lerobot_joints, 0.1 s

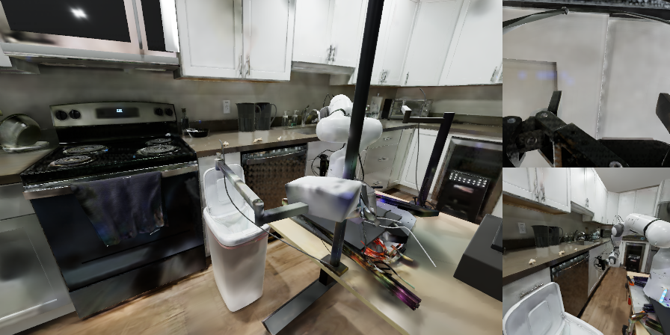R joints -47 69 -13 -91 140 104 -68, 529 -557 -204, 97 -23 -10, 10 -1 100, 87. Camera -461 827 323, 77 -54 -34, -58 -82 0
{"j1.pos": -47.3, "j2.pos": 68.9, "j3.pos": -12.9, "j4.pos": -90.8, "j5.pos": 140.1, "j6.pos": 104.1, "j7.pos": -67.5, "grip.pos": 100}

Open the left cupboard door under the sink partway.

{"j1.pos": -49.8, "j2.pos": 76.6, "j3.pos": -10.5, "j4.pos": -82.0, "j5.pos": 144.3, "j6.pos": 101.6, "j7.pos": -69.0, "grip.pos": 100}
